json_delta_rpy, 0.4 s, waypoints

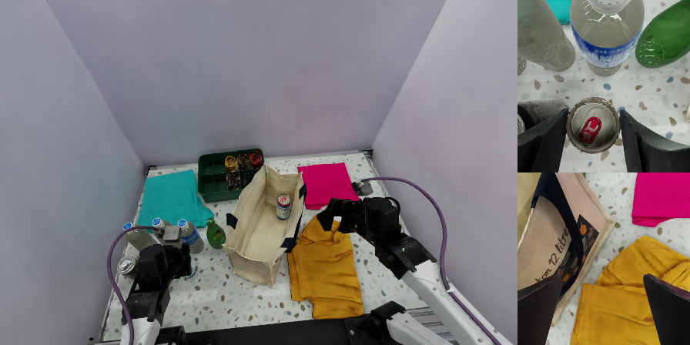R 300 -197 231, 83 29 -48, 14 -94 -32, 85. L 242 302 128, 77 -3 -63, -5 -100 -1, 53. Camera -42 51 901, 62 -4 -78, -9 -100 -2

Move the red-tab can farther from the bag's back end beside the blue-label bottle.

{"right": {"position": {"x": 0.2, "y": -0.4, "z": 0.2}, "rotation": {"roll": -0.1, "pitch": -0.1, "yaw": -0.1}}, "left": {"position": {"x": 1.7, "y": -1.5, "z": 0.0}, "rotation": {"roll": -0.4, "pitch": -0.6, "yaw": -0.3}, "grip": 0.14}}
